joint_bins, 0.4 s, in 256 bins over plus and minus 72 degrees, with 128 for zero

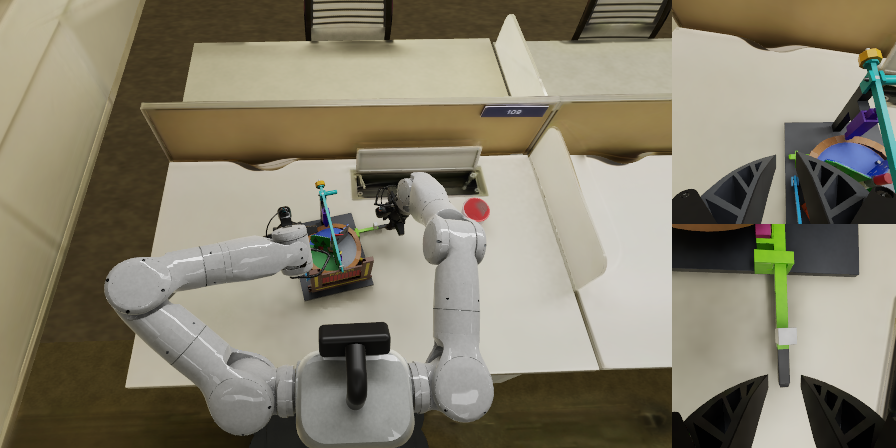R joints 17 -84 -85 -57 83 -16 42, 569 -170 56, 13 24 -96, 97 18 18, 26. L joints -37 -44 30 -127 -160 -6 73, 447 149 254, 63 12 -77, 21 -98 1, 25. Camera -106 45 1272, 48 -3 -87, -4 -100 1

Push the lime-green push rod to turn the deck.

122 126 128 137 130 129 134 63 128 128 128 128 128 128 128 75
